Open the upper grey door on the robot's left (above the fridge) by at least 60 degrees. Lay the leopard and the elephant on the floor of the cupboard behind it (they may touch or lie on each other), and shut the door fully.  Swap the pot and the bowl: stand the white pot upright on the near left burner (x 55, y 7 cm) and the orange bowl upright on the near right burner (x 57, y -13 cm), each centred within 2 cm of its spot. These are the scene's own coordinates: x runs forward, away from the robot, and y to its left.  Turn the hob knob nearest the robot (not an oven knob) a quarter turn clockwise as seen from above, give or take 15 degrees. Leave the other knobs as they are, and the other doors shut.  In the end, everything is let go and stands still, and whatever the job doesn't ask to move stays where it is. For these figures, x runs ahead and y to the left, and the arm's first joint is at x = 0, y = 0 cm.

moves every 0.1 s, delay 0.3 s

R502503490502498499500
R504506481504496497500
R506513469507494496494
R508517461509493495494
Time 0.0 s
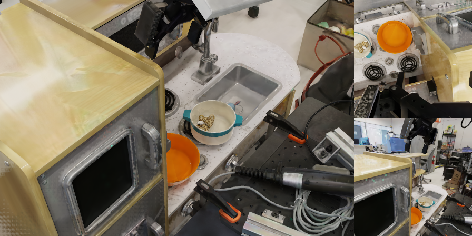C545 R499611399478597505424487436089e608505338

R509516463509494496500
R507521467509494499484
R504526472509495501484
R502529476508495501487
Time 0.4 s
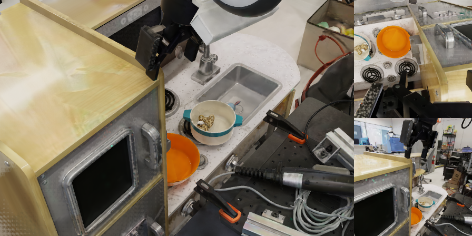C545 R499616390483598508429493430082e608505337

R498535479507496502479
R493539483505497503483
R491539487504497503486
R490538494502498502491
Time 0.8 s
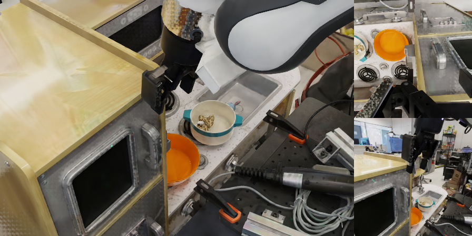C545 R499623381483598514433499426065e607505335

R490533500501499501495
R490527503
R490522504
R490515503
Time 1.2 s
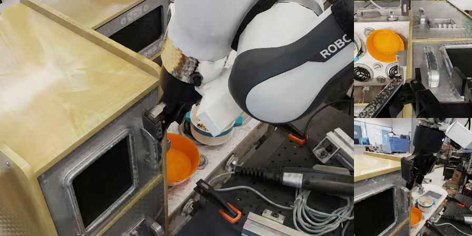C545 R498634376480596517436500423046e601505337

R490511503
R490508503
R490507504
R490508504
